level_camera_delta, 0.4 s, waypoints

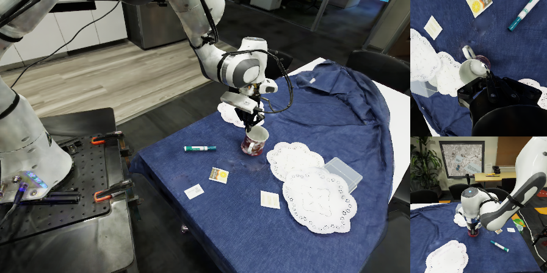R 227 593 632, 15 98 -15, -68 21 70, 5. Camera 677, 6 72 69, 100 -9 0

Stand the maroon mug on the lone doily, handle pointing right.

R501457526499481500495
